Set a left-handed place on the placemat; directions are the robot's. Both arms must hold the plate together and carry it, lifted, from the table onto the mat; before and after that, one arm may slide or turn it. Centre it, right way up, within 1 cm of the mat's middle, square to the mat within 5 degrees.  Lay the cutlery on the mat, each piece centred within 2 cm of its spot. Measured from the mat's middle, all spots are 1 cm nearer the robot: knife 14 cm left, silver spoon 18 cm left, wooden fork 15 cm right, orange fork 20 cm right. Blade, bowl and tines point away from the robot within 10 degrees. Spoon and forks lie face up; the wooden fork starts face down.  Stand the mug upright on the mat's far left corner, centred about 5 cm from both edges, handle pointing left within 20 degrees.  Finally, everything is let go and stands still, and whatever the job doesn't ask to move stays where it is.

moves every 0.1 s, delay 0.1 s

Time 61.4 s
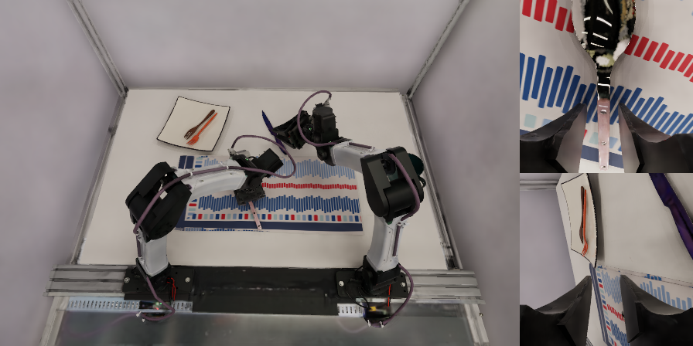C560 R513708405440543567544588484028 L491732353488594531594501534024

L500500500500500500482
L500500500500500500490
L500499500500500500490
L500499500500500500490
R490501507 L499486500
R479501514 L499473499
R468501521501500500500 L491461501500503500490
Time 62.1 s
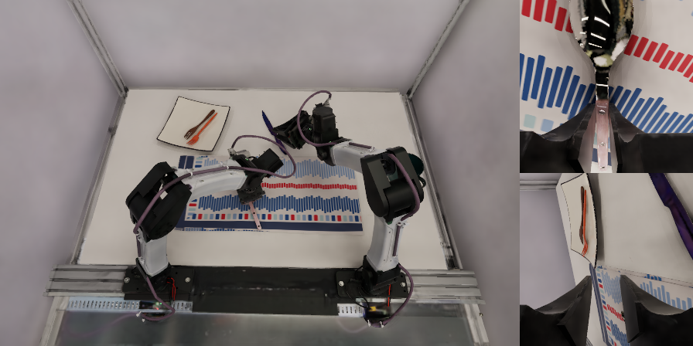C560 R512708405440543567545588484028 L490732353487594531594502534011

R461503528 L486449504501505499490
R462509528499501501500 L479442506502507498490
R476512521497502500500 L482451506502506498490
R478513520496503500500 L474463508501509498490
